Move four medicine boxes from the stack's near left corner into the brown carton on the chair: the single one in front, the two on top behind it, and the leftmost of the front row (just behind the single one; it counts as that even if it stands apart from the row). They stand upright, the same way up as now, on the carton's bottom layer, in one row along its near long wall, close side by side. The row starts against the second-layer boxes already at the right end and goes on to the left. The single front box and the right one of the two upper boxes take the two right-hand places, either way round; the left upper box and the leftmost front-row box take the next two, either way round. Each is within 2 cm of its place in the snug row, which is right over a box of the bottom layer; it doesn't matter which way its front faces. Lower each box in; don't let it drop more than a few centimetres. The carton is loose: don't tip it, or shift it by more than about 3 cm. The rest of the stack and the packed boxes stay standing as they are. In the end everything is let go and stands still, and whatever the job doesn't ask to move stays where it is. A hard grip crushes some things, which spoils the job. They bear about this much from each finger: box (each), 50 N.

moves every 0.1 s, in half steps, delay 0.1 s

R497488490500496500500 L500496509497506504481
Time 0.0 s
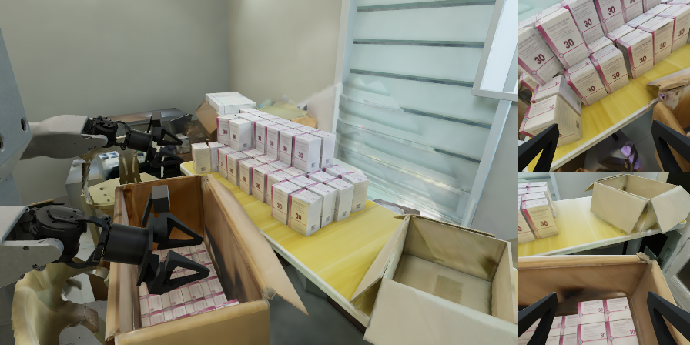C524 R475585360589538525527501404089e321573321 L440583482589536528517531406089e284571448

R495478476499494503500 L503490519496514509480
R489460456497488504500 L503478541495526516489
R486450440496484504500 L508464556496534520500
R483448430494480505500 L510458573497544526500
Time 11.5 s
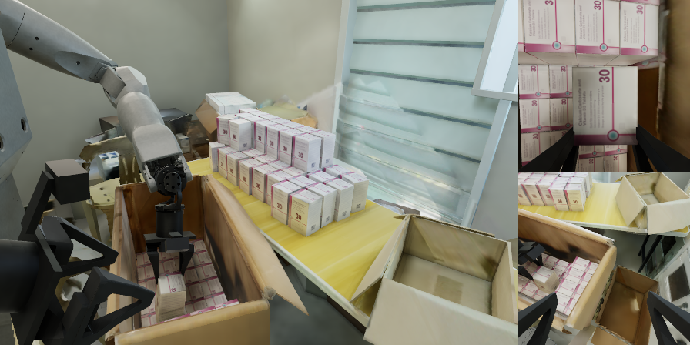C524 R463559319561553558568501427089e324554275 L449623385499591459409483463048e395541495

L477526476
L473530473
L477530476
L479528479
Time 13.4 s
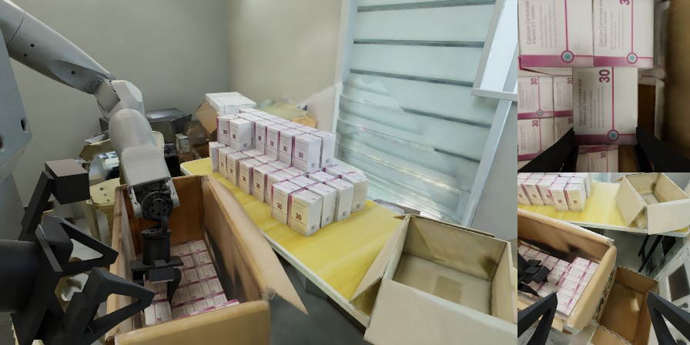C524 R463559319561553558568501427089e324554275 L443633376499591459409483463048e392549488

L498502501502500499509
L500500500502500499505
hold
hold
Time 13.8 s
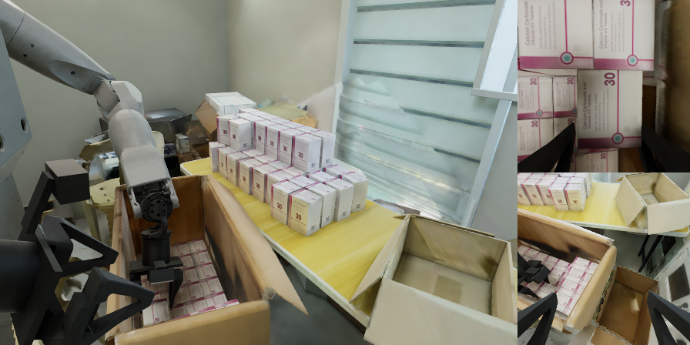C524 R463559319561553558568501427089e324554275 L443634376500591459409483463057e392550488

hold
L503484510
L505468515
L500452527
L500442536
L501434560498500496500
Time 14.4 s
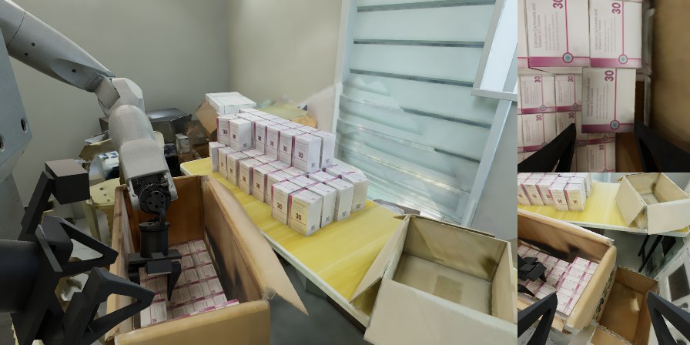C524 R463559319561553558568501427089e324554275 L442628378499591459408483464056e392547491

L501426578498500492500
L500412598498500492500
L501404609500498491500
L502398613499498489500
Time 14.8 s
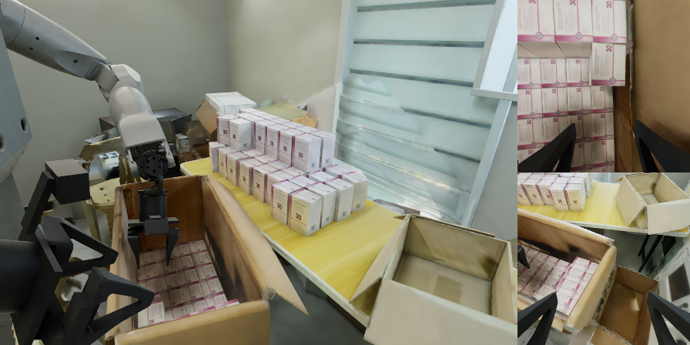C524 R463559319561553558568501427089e324554275 L441613390502590457407485465056e387538505

L500398612499500489500
L502400617499500489500
L512398623499498489500
L524402629500494491500
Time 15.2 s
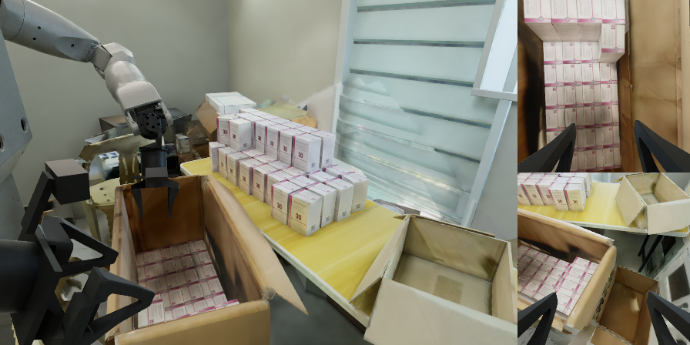C524 R463559319561553558568501427089e324554275 L439595409506590456406489466056e378524522

L531406634502492490500e426418570
L539416637504492491500
L540424634505490493500
L544428630504490494500
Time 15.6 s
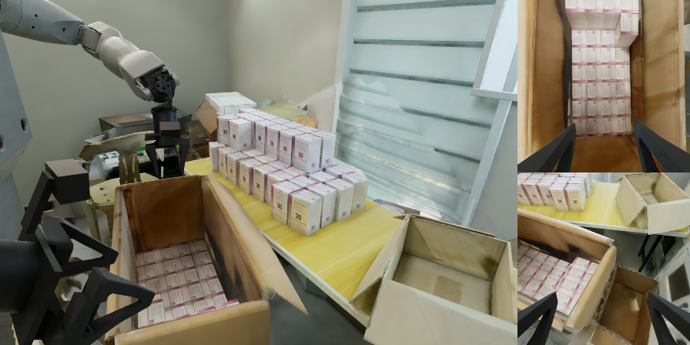C524 R463559319561553558568501427089e324554275 L444578432511589456407494463056e367509535

L543432628504490496500
L548432633506490495500
L549428630505490493500e453462521
L549432630505488493500e457470517
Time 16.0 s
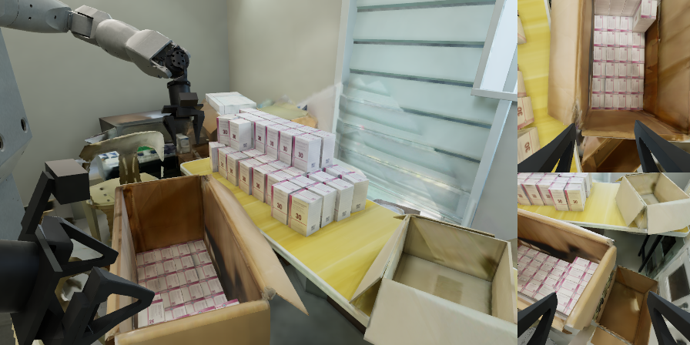C524 R463559319561553558568501427089e324554275 L452565456514590459409496459056e357498541

L545446632504488496500
L537466633504488500500
L545466636506486499500
L548472637506484499500
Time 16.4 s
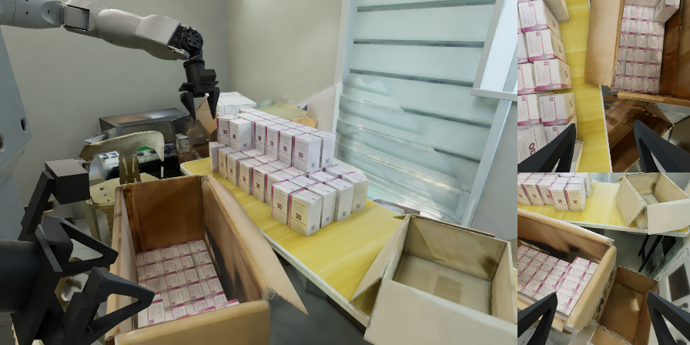C524 R463559319561553558568501427089e324554275 L460555480519591462412499453056e352493543

L545482636504484500500
L539492624503484501500
L534498613503484501500
L528498593503488501500e507510496
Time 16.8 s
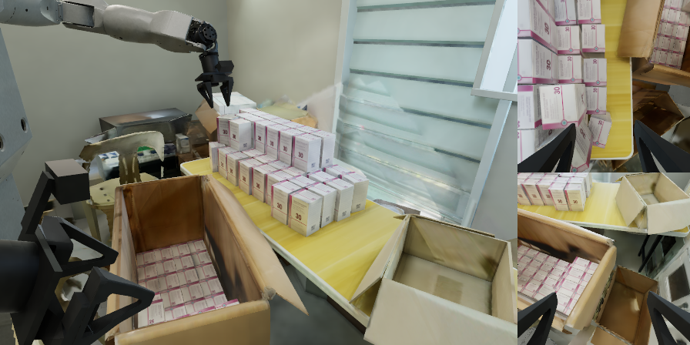C524 R463559319561553558568501427089e324554275 L469552505522592467417500444056e351491543

L526498579503490501500e512510496
L522516549503492501500
L516534528
L513532505
